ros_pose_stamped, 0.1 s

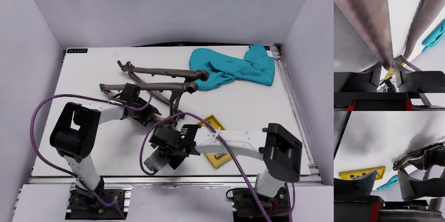R 193 9 98, 33 21 -92, 62 69 38, 70. L 339 90 29, 36 -43 -83, 65 -52 55, 40. Camera -176 24 953, 51 1 -86, 0 -100 -2
right_pose: {position: {x: 0.1927, y: 0.0093, z: 0.0978}, orientation: {x: 0.358, y: 0.912, z: 0.162, w: 0.116}}
right_gripper: {position: 0.0698}
left_pose: {position: {x: 0.3392, y: 0.0896, z: 0.0288}, orientation: {x: 0.867, y: 0.402, z: 0.075, w: 0.284}}
left_gripper: {position: 0.0399}

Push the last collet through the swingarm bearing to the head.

right_gripper: {position: 0.0703}
left_pose: {position: {x: 0.3350, y: 0.0888, z: 0.0278}, orientation: {x: 0.868, y: 0.400, z: 0.067, w: 0.287}}
left_gripper: {position: 0.0421}
